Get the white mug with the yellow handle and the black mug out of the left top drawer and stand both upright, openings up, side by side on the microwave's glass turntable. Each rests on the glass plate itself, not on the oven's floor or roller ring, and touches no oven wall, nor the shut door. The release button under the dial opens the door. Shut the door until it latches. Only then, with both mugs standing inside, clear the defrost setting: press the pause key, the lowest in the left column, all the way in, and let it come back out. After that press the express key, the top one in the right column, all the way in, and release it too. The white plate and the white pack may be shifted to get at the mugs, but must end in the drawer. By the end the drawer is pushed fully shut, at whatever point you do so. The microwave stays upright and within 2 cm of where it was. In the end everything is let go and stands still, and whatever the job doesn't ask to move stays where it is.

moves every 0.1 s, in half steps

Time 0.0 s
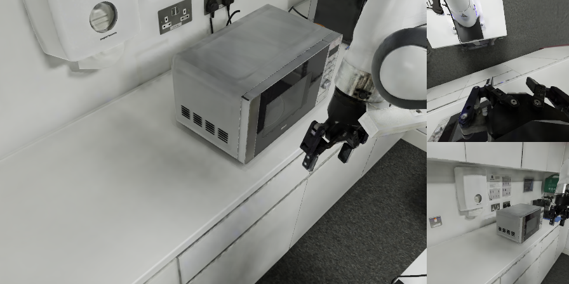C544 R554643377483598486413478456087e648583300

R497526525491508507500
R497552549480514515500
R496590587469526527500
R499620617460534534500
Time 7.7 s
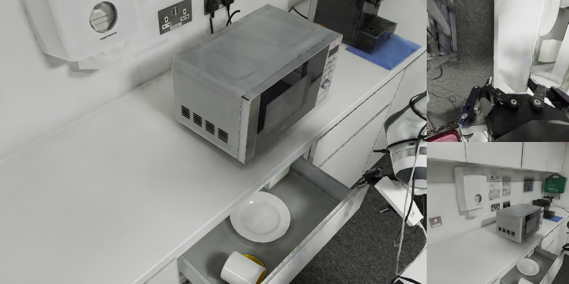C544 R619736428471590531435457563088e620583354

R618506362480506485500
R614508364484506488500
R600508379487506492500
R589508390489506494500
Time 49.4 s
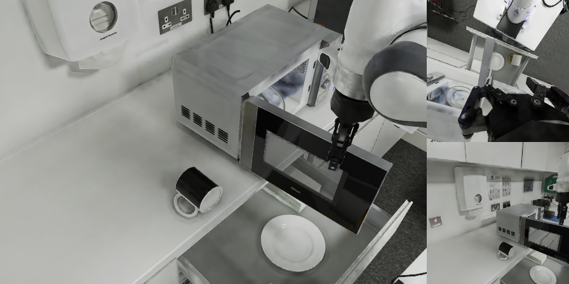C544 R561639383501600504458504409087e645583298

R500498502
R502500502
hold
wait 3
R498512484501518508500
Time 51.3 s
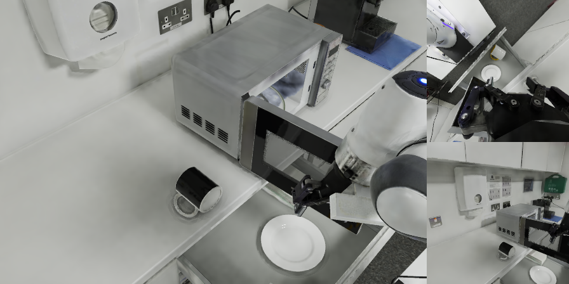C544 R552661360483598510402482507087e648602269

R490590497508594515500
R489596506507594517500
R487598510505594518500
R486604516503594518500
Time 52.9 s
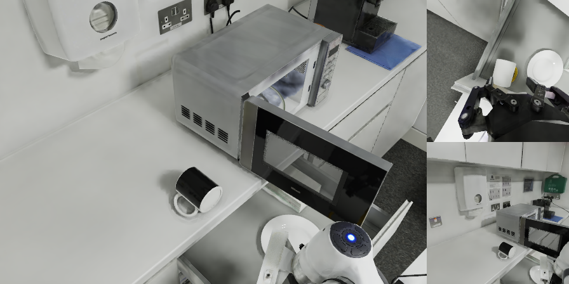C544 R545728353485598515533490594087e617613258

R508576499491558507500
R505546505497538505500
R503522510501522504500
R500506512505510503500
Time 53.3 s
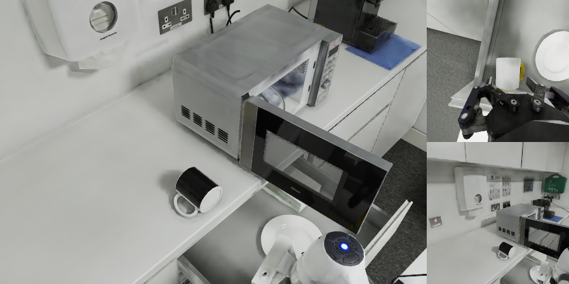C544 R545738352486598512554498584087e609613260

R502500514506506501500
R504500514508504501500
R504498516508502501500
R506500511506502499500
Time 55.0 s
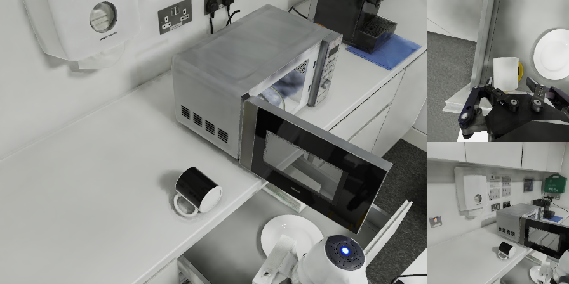C544 R547740353486598514556496582087e606613261

R483548507495496505500
R477544509497496505500
R473542512499496504500
R473538512501496504500
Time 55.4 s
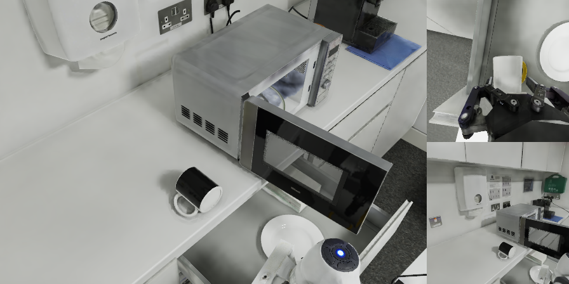C544 R546747353486598512557498582087e599615262

R473536512501494504500
R476534514503494504500
R478534513503494504500
R480534513501494504500
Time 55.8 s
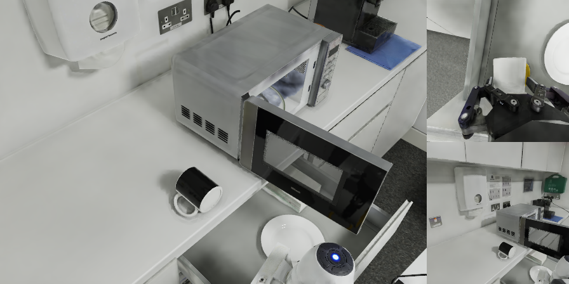C544 R545751353486598512557498582087e595618262

R480534513501496504500
R479526511501496504500
R481518509501494504500
R481512507499494504500
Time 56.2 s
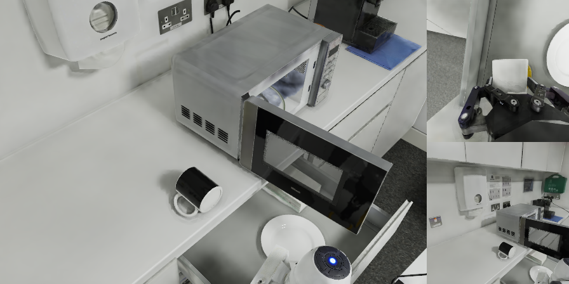C544 R545754354486598513557497582087e593621262

R483510507499494504500e487522494
R484508504499494504500
R484508504499496504500
R489506506
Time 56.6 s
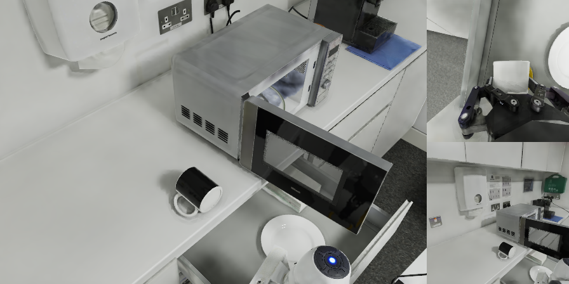C544 R543754354485598512556498583087e592622261

R493506505
R497504505
hold
hold
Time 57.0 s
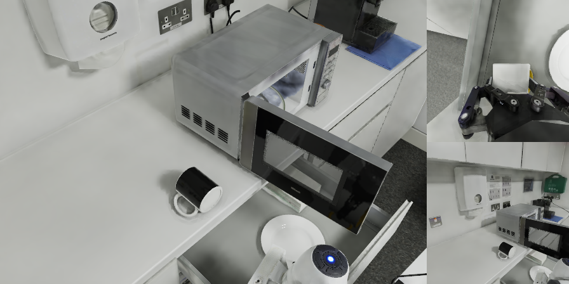C544 R543755355484598512555498583087e591624261

hold
R499498496
R499498496
R499498496
R501498496
R501498496
R501498496
R501498496
R501498496498500500460
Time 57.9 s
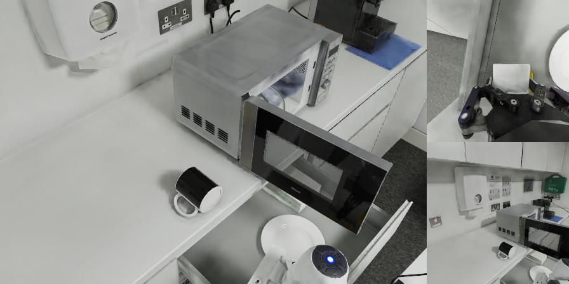C544 R543755355484598513555498584087e591625261

R501498496498500500460
R501498496498500500460
R502498498498500500460
R502498498498500500460
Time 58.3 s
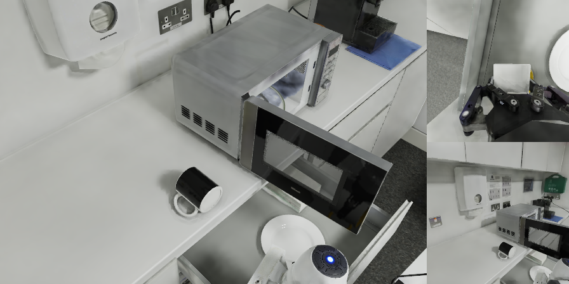C544 R543755355484598513555498584081e591625261

R502498498498500500460
R502498498
R502498498
hold
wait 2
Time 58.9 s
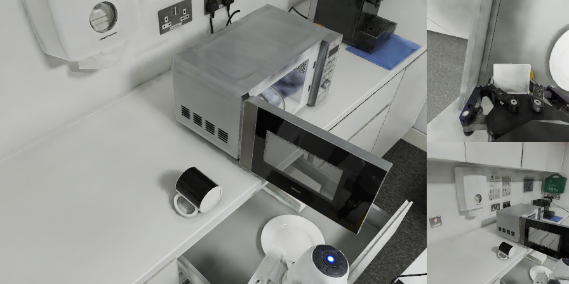C544 R543755355484598512555499583081e591624261

hold
R500480500
R500460502
R500424502
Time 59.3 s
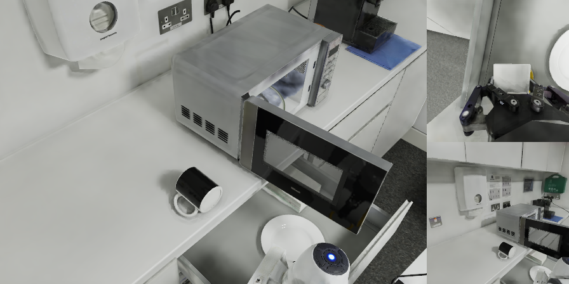C544 R543753355484598511555499584081e593621262

R500396502
R502386498
R505390493
R505408495
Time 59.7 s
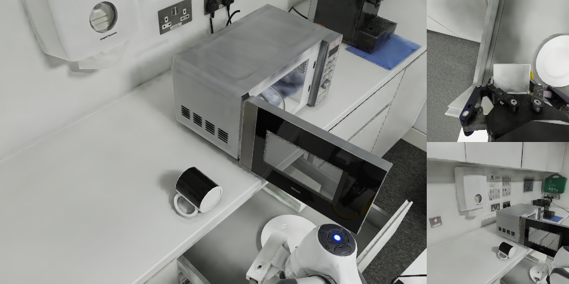C544 R542738355484598510554501584081e602611264

R504424497
R500448502506504499490
R497468505508504499490
R495480509508502499490
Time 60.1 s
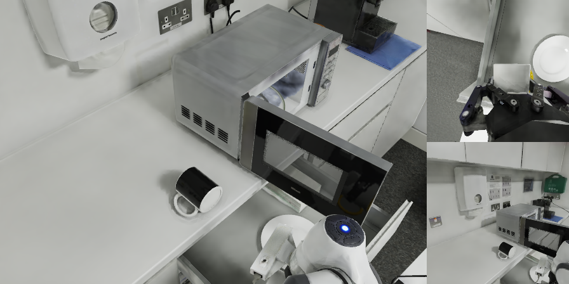C544 R544732353484598508554502584081e609606266

R492484511508502499490
R490482514508502499490
R488482512508502501490
R487484510508502501490
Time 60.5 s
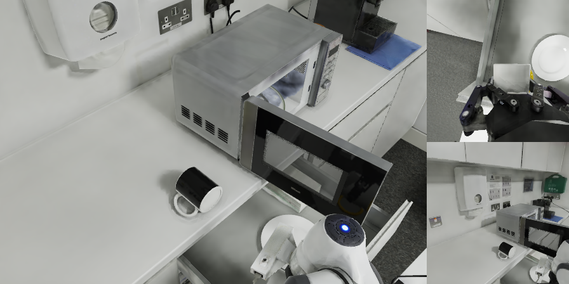C544 R544731354485598509554501584081e609606265

R487486508508502501490
R489490508508500501490
R493494509506500501490
R497496507
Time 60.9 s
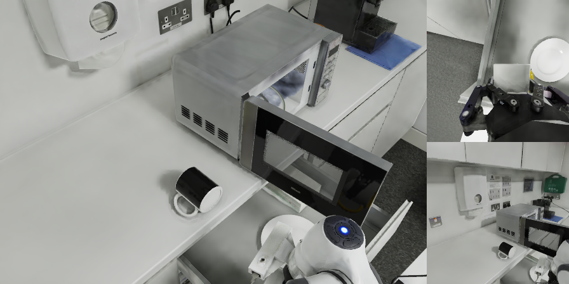C544 R543730354484598512555499584081e611607264

R499500506
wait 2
R500504498
R500504498
R500504498
R500504498
R500504498
R500504498
R500504498
hold
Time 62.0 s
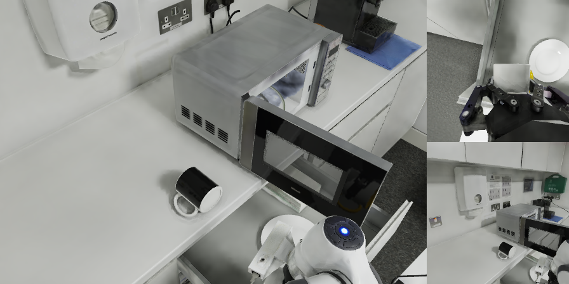C544 R543730355484598513555498584081e611608263

hold
hold
hold
hold
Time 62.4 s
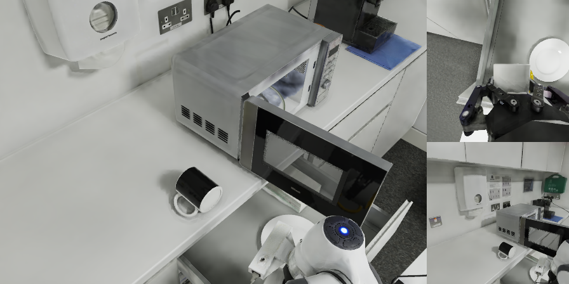C544 R543730355485598512555498583081e610608263

hold
hold
hold
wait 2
R497478508506484501490
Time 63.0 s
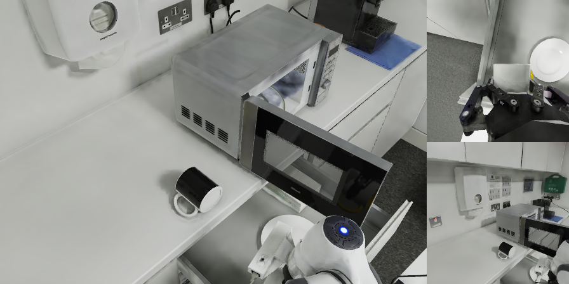C544 R543730355484598512555499584081e611607264

R494458513510468503490
R490434518515452504490
R491416520519442505490
R497400525525434504490
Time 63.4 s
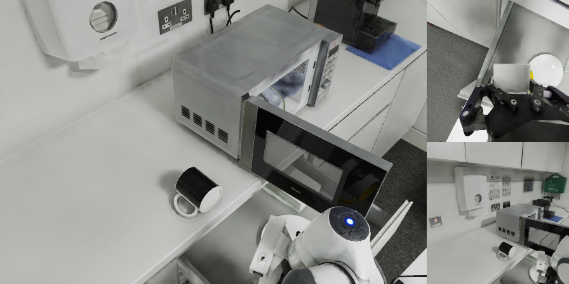C544 R539722357478597513536495593081e614606264

R502390528529428504490
R505376534537422503490
R503364536541418502490
R504356540547418501490
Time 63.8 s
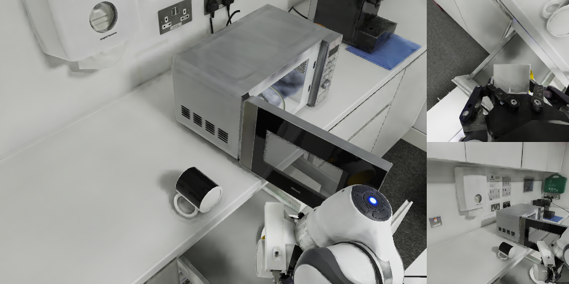C544 R536707363469593519505482598081e623605263

R504350540549418501490
R506348542551420501490
R508348543552422499490
R510352543552426499490
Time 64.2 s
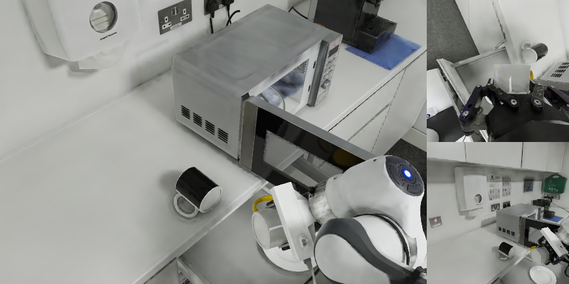C544 R534682373456585529466454582081e631608261

R510354543552428499490
R508358543552432499490
R508362543552436499490
R509370547554440498490
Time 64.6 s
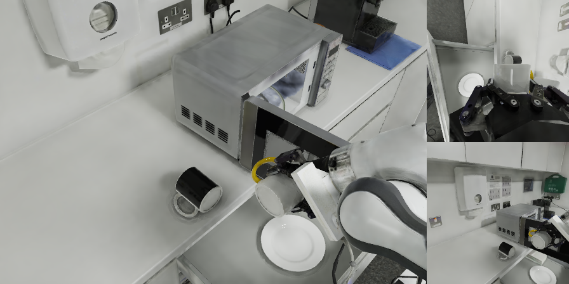C544 R535662382445576535445435553081e635608261

R511374551555444500490
R514382557555448500490
R516390558553450501490
R517400562549454501490
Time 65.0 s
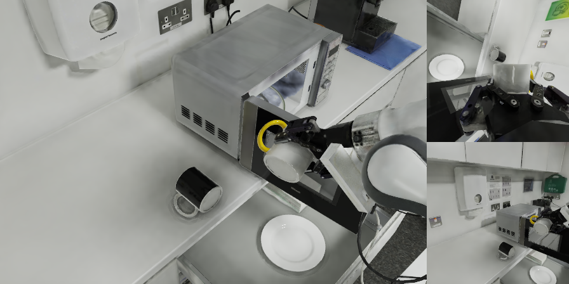C544 R537646391436566541437425522081e637606263

R515408562547456501490
R517420564545458504490
R518426566543460506490e545440576
R524438569541462506490e548442580
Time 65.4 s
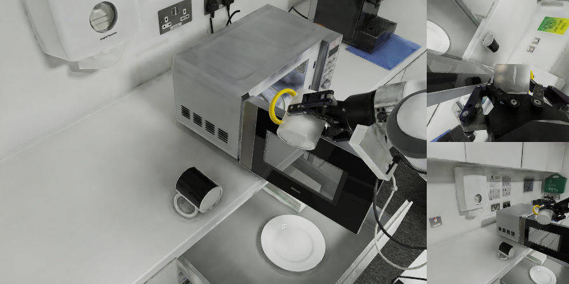C544 R543633403428554543437424489081e640599271

R526446569539464506490
R529456573537466507490
R531464574538470509490
R533474576538472509490
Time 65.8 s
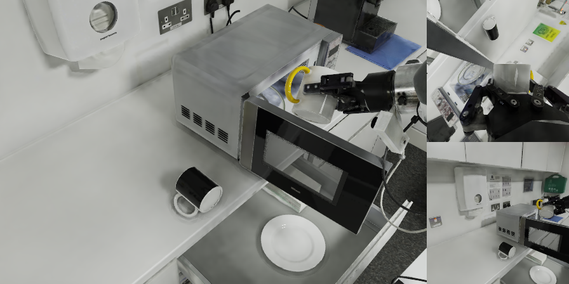C544 R551628416421543543441426466081e645592281

R533484576536474509490
R531498574535476507490
R527506573535476507490
R520518570535476507490
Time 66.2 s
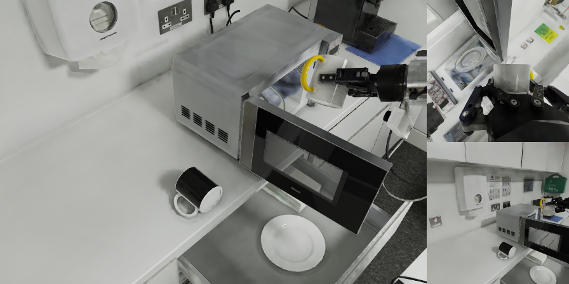C544 R559629428418535545444432452081e646587290

R514526569535478505490
R506540568537482503490
R500548567538484501490
R487562565538484499490
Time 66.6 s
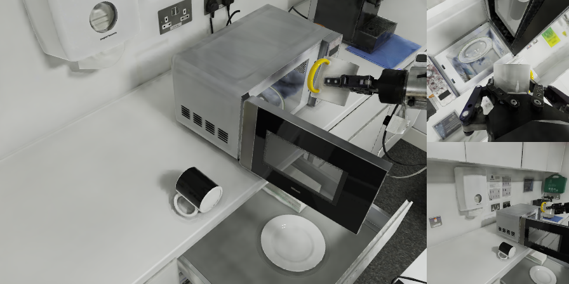C544 R566638441416527548446444438081e644581303

R481570561538486497490
R468580559539486492490
R460586558541488490490
R447594554542488486490
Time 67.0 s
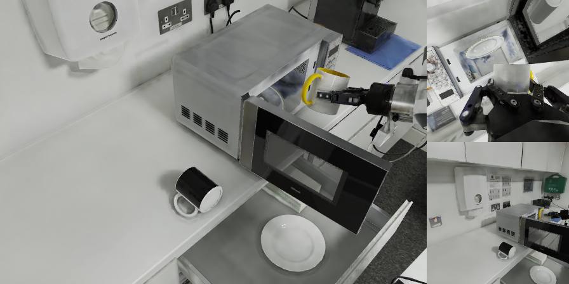C544 R566653450417524551444459428081e637578319

R441600551542488484490
R430602544542488480490
R425600539542488480490
R422588531540488480490
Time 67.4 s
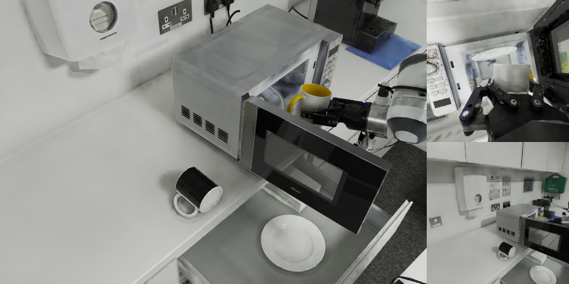C544 R561671457420525554441480422081e628578335

R421578526536488483490
R426560519532490485490
R432544516529490488490
R447518508521490495490
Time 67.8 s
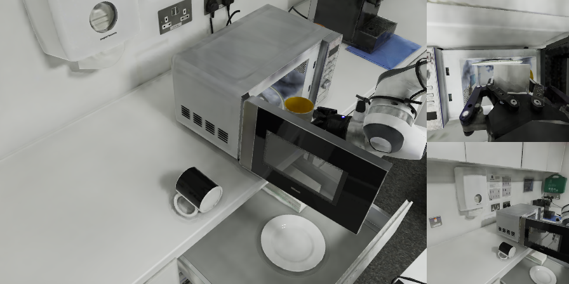C544 R555683460422526556441495420081e621581346

R458494502514490500490
R467478497511492505490
R471468492509492507490
R472466488509492507490
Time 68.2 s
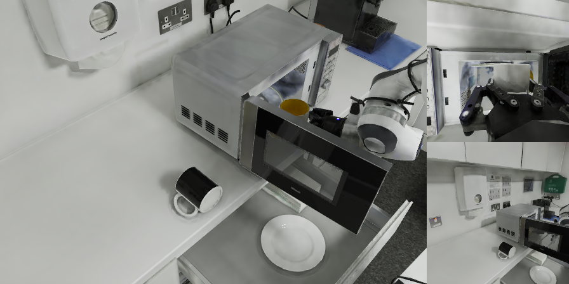C544 R553686462422527556442499419081e618582349

R472468488509492507490
R478472487507494505490
R486480488505496503490
R495484491
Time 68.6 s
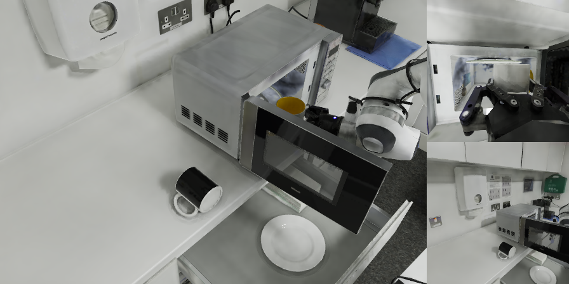C544 R549684461419523554444501417081e618582349

R501490494
R505494495
R507500495
R507504495
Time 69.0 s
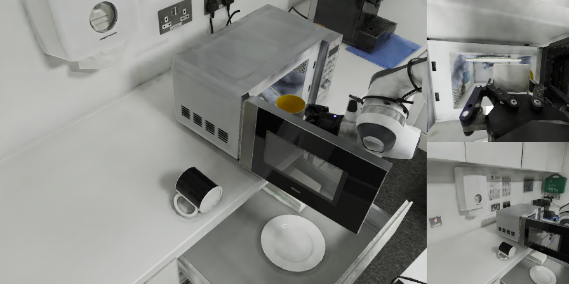C544 R549682461419522555444501417081e619581348

R505504495
R501502496
hold
hold
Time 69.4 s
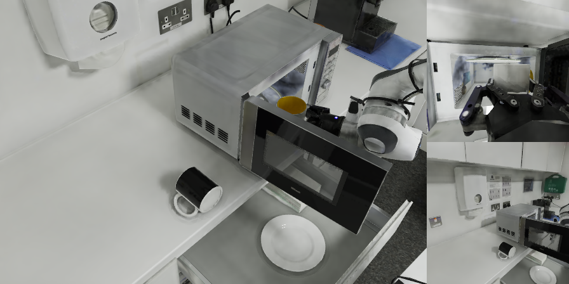C544 R550683461419523555444501417081e619581348

hold
hold
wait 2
R476502516
R452504531
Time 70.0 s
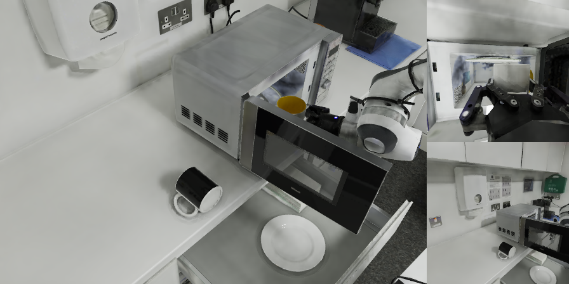C544 R549682461419522555444500417081e618581348

R430506546
R414514561
R409526570
R410534574495502493490
